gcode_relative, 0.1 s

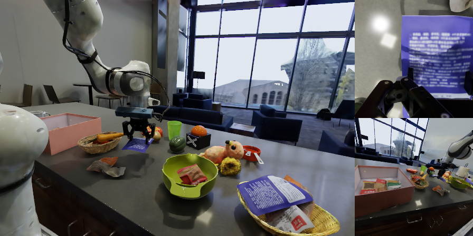R 458 -8 87, 2 2 -100, -31 95 1, 66. Camera -127 -444 382, 89 39 -23, 41 -91 4

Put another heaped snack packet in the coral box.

G91 G1 X-0.4 Y-0.4 Z-0.2 A0.0 B0.0 C0.0 S64.9
